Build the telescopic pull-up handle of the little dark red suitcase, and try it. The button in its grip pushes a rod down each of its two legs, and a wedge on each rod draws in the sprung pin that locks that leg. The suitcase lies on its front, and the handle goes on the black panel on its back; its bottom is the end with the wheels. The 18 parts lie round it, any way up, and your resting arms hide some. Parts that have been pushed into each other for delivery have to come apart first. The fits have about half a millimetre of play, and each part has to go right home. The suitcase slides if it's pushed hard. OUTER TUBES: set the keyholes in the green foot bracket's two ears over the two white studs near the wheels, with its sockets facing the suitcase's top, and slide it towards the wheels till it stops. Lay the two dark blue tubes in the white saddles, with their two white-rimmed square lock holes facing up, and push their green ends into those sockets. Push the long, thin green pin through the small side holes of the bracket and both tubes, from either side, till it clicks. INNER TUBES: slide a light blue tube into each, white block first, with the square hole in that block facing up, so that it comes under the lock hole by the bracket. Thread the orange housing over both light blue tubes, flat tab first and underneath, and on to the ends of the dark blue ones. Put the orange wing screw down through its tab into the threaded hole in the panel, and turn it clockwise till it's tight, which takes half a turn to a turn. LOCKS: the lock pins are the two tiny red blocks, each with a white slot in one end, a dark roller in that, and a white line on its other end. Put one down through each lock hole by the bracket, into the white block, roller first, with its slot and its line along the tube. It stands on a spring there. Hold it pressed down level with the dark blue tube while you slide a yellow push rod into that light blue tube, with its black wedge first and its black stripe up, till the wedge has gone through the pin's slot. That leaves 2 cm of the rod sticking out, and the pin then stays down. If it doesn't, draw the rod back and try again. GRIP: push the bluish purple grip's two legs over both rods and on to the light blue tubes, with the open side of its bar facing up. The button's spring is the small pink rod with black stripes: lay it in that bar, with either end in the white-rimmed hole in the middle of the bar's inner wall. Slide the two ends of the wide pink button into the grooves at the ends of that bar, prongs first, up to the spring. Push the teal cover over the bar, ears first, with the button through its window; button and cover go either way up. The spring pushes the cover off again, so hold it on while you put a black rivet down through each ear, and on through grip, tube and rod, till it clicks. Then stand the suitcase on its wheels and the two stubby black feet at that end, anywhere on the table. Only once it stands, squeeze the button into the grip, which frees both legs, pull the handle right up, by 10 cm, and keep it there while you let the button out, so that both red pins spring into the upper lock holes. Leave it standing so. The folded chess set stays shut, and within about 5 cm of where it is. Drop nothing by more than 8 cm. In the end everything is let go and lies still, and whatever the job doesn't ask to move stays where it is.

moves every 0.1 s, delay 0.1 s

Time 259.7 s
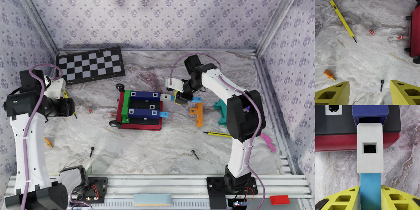C559 R519720387451587505509500600019 L414679352498589546600500504041

R500500498
R500500498
R500500498
R500500498
hold
R496499498
R491498499500499499490
R485498500
R479498500
R476501499
R476505499497501498490
